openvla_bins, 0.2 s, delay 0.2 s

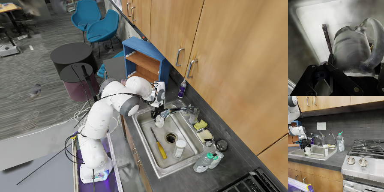R 128 204 1236, 5 92 40, 98 -13 17, 71. Camera 1160, 0 -68 -73

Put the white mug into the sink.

128 128 129 127 129 127 92
